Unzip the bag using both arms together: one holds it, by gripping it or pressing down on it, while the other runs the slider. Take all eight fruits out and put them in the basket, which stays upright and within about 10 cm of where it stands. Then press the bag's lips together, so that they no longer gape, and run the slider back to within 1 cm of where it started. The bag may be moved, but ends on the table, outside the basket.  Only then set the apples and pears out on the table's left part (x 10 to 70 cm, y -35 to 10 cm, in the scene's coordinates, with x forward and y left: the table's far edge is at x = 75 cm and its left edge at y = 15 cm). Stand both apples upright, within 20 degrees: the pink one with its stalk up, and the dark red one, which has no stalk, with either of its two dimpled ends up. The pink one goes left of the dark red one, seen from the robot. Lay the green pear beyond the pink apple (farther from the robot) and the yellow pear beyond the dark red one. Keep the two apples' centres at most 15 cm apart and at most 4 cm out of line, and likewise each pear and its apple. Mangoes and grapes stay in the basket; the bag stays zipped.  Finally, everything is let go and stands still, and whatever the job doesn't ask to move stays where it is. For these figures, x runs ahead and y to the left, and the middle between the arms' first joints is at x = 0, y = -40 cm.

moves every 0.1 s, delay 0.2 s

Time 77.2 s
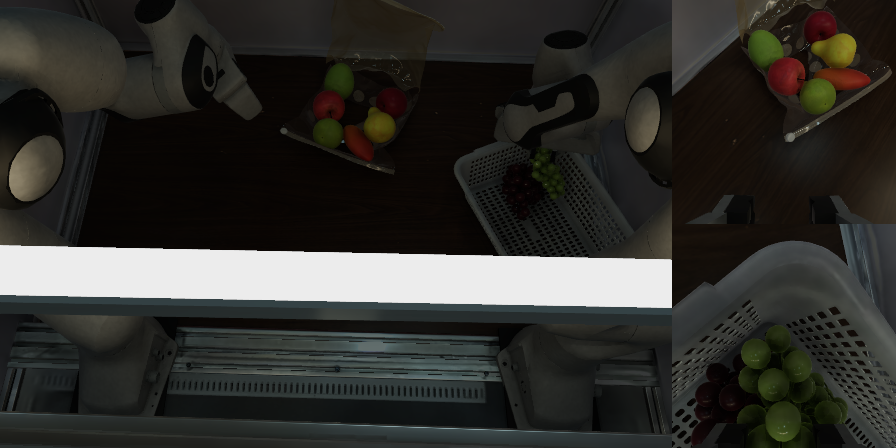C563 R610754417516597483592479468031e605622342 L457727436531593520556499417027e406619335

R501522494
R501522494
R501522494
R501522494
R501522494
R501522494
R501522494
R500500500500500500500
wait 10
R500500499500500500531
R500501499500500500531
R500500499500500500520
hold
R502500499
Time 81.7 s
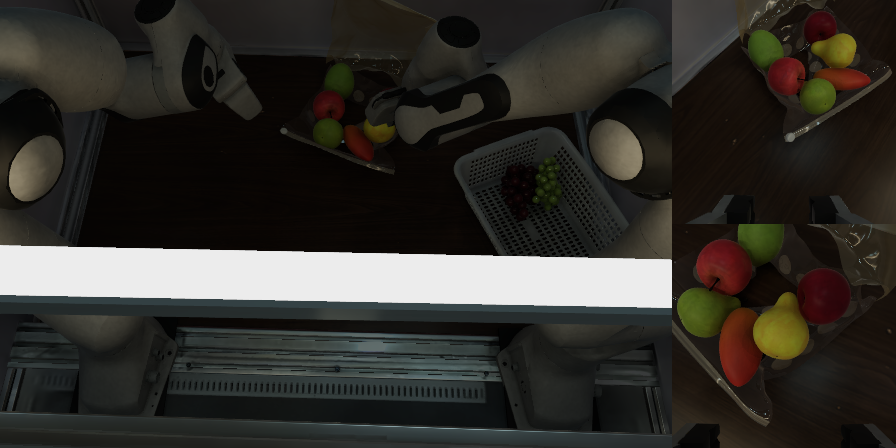C563 R536743434482597516589509544059e593625350 L457727436531593520556499417027e406619335

R493523532501495505500
R492512521501497504500
R491503512501498503500
R491498508501499502500
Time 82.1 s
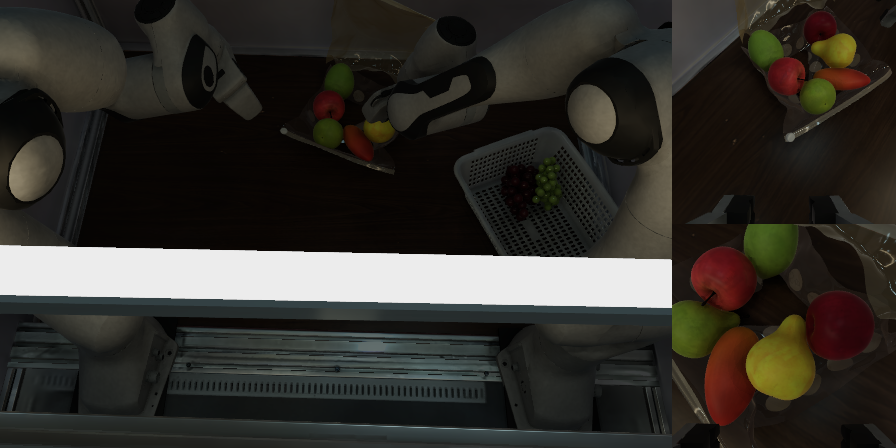C563 R536752444478596515586512550059e592630361 L457727436531593520556499417027e406619335

R493497506
R494498505
R495499504
R496500503
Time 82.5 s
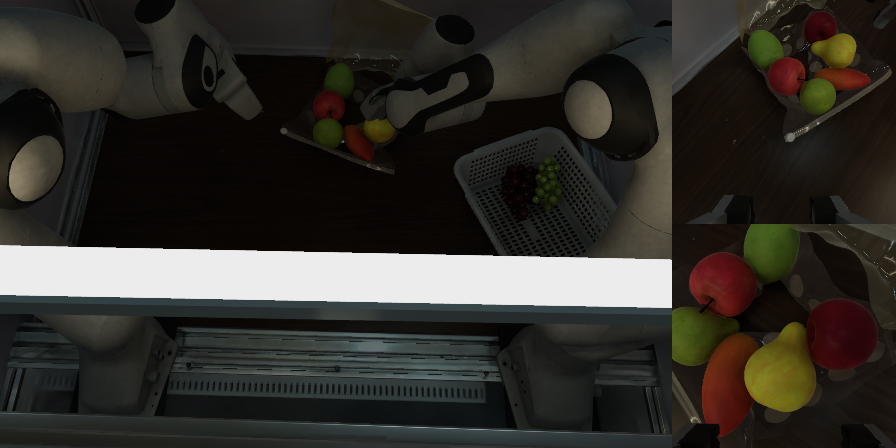C563 R534752445477596515585513550059e592632362 L457727436531593520556499417027e406619335

R497501501
R498501501
hold
hold
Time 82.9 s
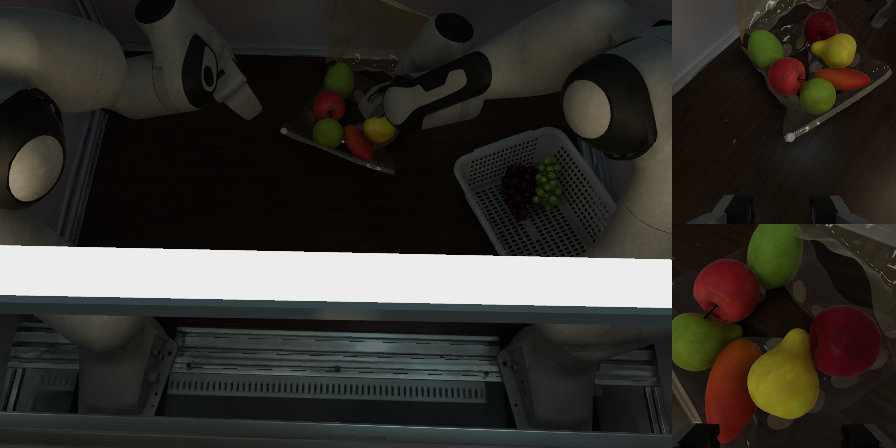C563 R533752445476596515585514551059e592632363 L457727436531593520556499417027e406619335

hold
R502500500
hold
hold
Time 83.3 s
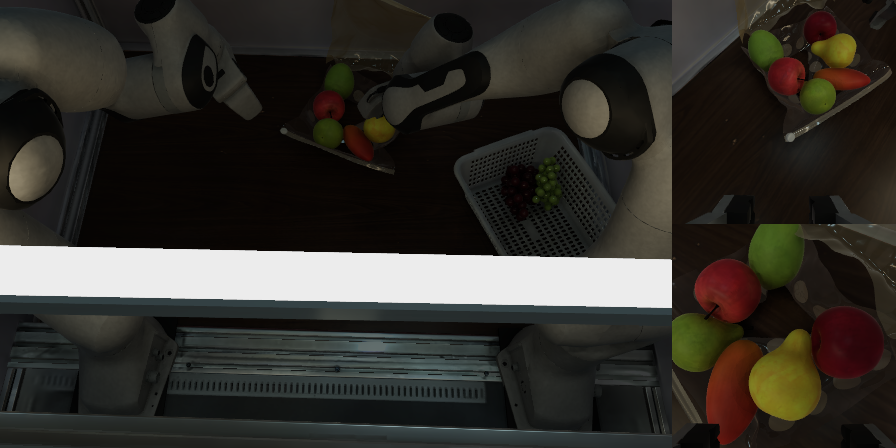C563 R533752446476596515585514551059e591632363 L457727436531593520556499417027e406619335

hold
hold
R497513501501507500519
R493526502500515500519
R490535503500516500509
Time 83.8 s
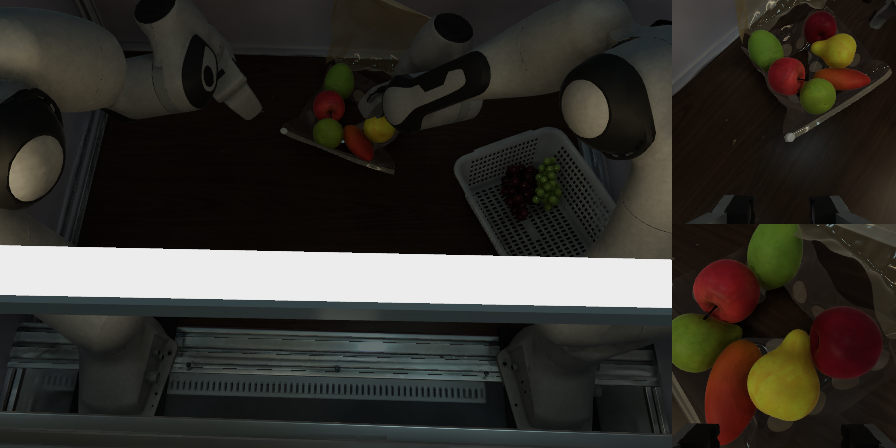C563 R533752446476596516586513550070e590633364 L457727436531593520556499417027e406619335

R488539503500513500500
R488537506500508500500
R490535510500505500500
R491532512500503500500
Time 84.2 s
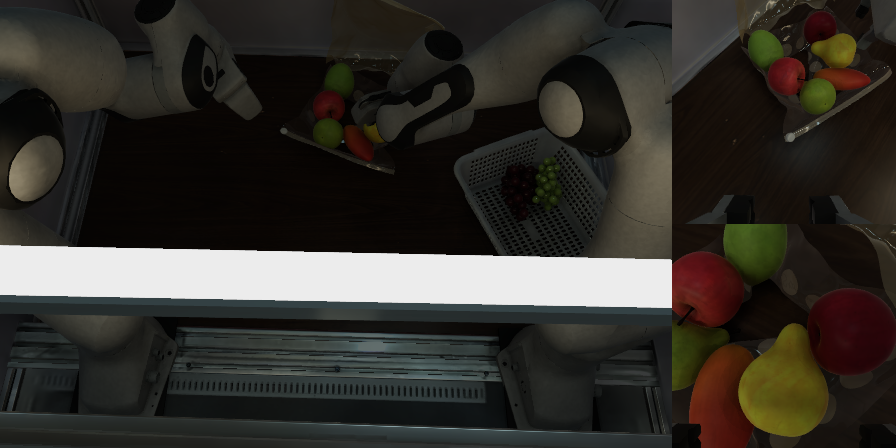C563 R531762446478596519591514538077e585637368 L457727436531593520556499417027e406619335

R492530512
R493520510
R494512507
R496505505
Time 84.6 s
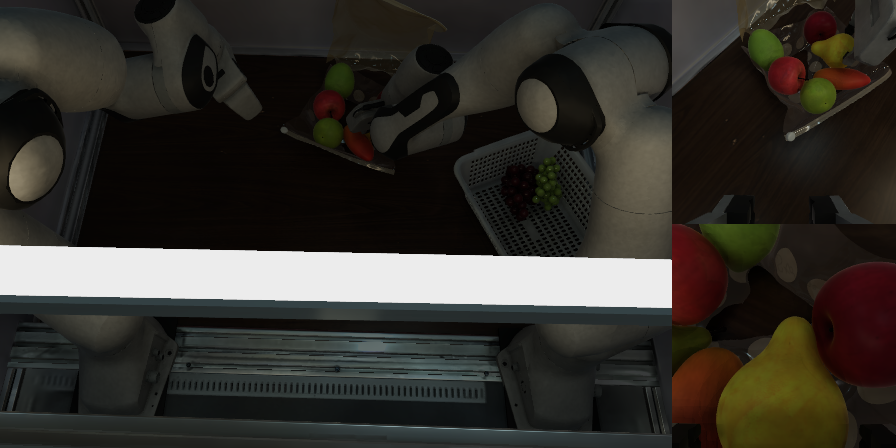C563 R529771448478596519592514537077e582642373 L457727436531593520556499417027e406619335

R498502503
R499502502
R499502502
R499502501
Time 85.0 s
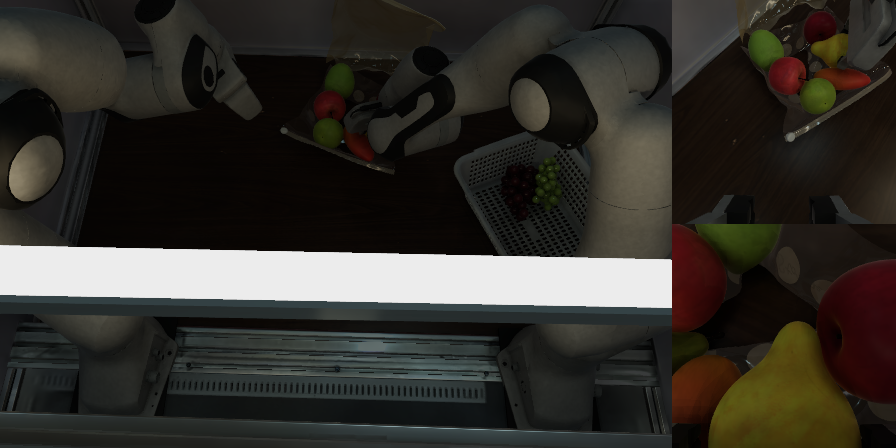C563 R528772449478595520592514537077e581644375 L457727436531593520556499417027e406619335

hold
hold
hold
hold
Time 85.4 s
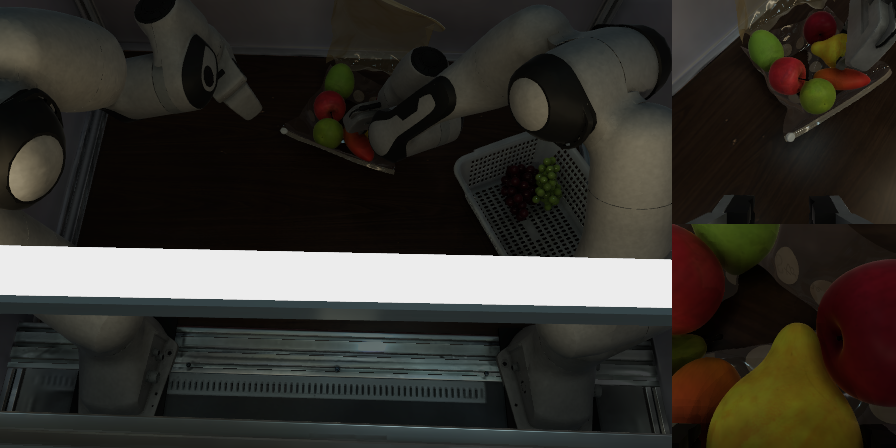C563 R528772449478596520592514536077e581644375 L457727436531593520556499417027e406619335

hold
R500499500500500500495
R500499500500500500495
R500499500500500500494
R500499500500500500494
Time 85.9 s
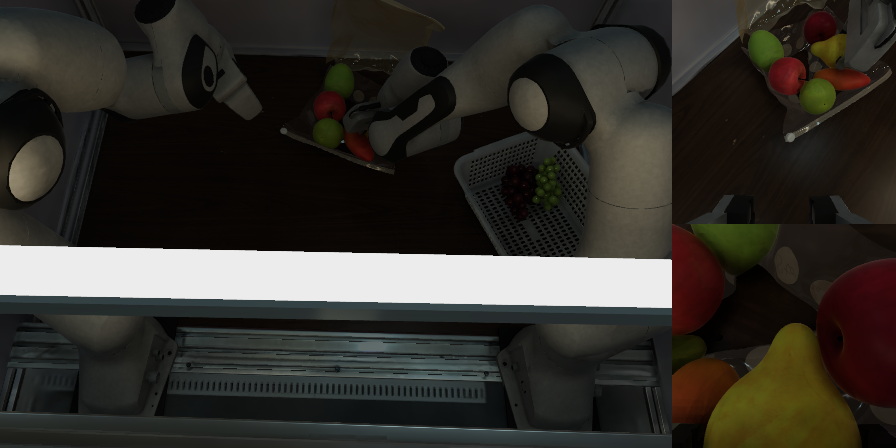C563 R528772449478596520592514536070e581645375 L457727436531593520556499417027e406619335

R500499500500500500495
R500499500500500500494
R500499500500500500495
R500499500500500500495
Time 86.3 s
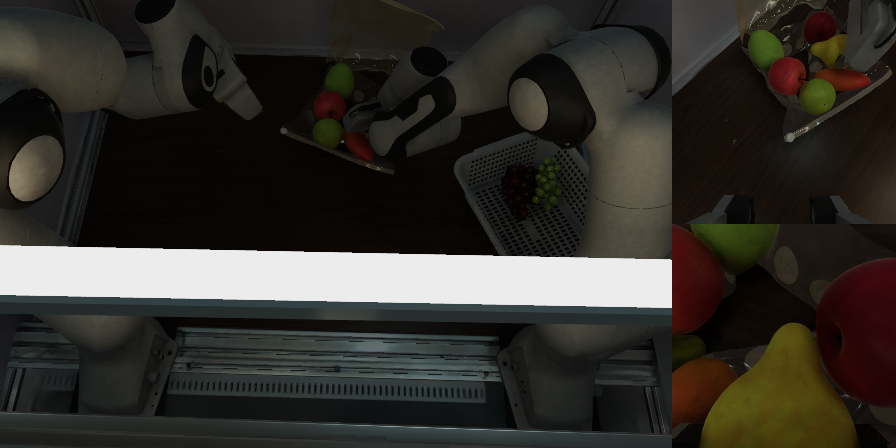C563 R528772449478596520592514536065e581645375 L457727436531593520556499417027e406619335

R500499500500500500507
hold
R502483498
R504467495
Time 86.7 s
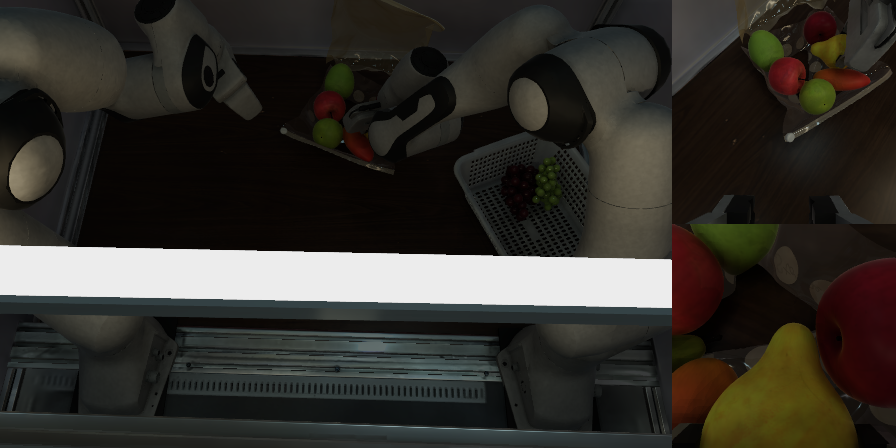C563 R528772449478596520592514536065e582644375 L457727436531593520556499417027e406619335

R507445482499493498500
R510428468498486496500
R519419452497478493500
R529417441498473492500
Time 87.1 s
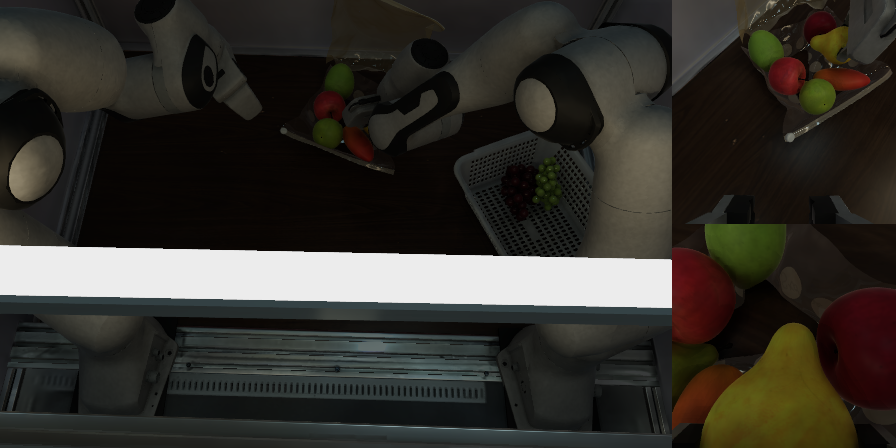C563 R527763448478596519591513539065e584639369 L457727436531593520556499417027e406619335

R543434438498466489500
R553451437497462488500
R564473440497458487500
R570487443497456487500
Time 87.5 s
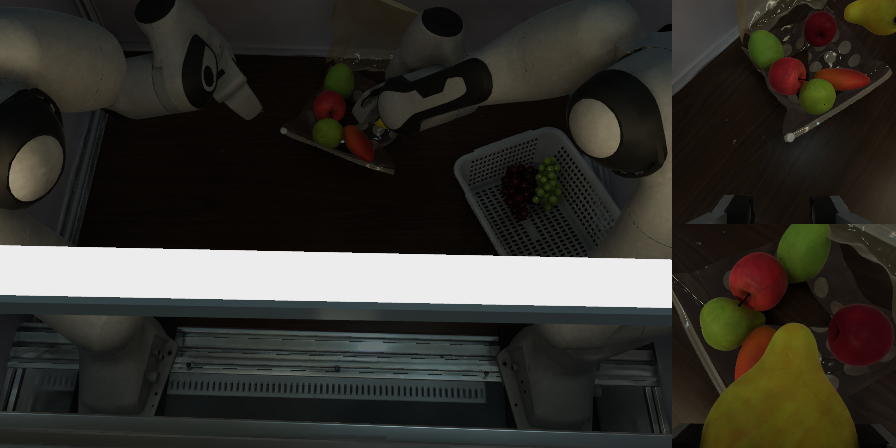C563 R534741435483598510575507565065e592626351 L457727436531593520556499417027e406619335

R573495446497455488500
R574498448497455490500
R574497451499454494500
R573496453499454498500
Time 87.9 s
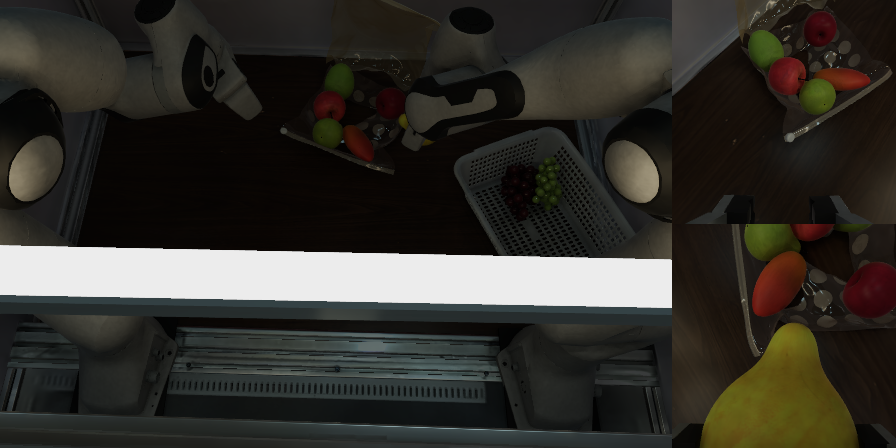C563 R552739422494600501539501592065e596620335 L457727436531593520556499417027e406619335

R572496454500453501500
R570496453499453503500
R566496450496455510500
R562496446491458515500
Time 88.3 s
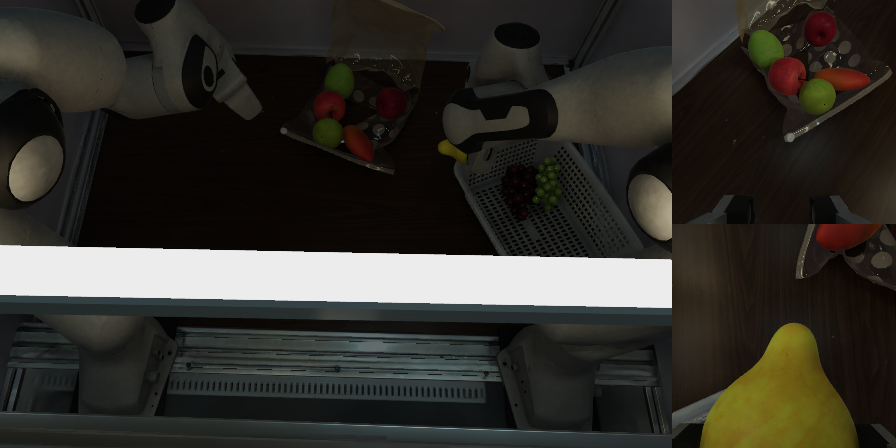C563 R574739412497600498493502600065e600619322 L457727436531593520556499417027e406619335

R558496443487460521500
R554496442484462524500
R547502443483462526500
R541507445482462526500
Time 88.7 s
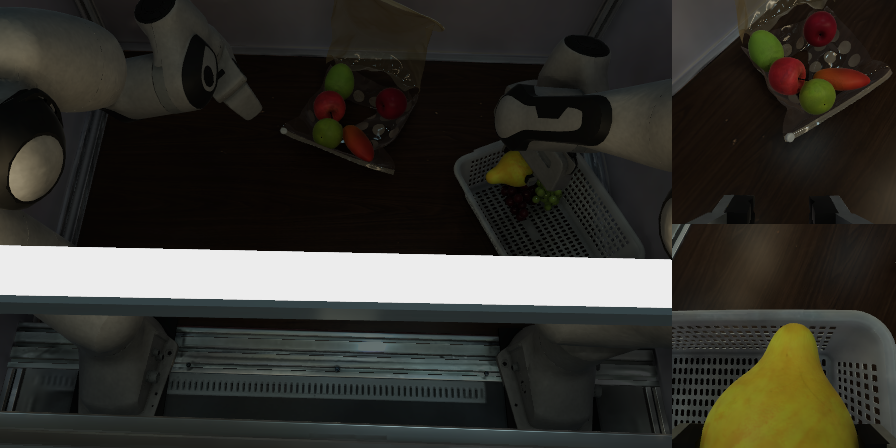C563 R595738398487597482453510588065e606619312 L457727436531593520556499417027e406619335

R534526444480466524500
R529542443477469521500
R517560446476473518500
R509572449475476515500
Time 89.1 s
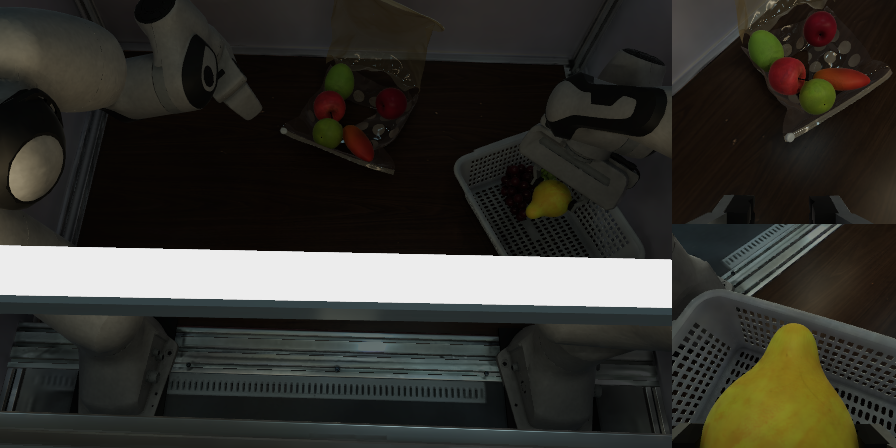C563 R607742382475587458425509565065e610619315 L457727436531593520556499417027e406619335

R502569458479481511500
R498563468484486509500
R494549480490492507500
R492538487495496505500
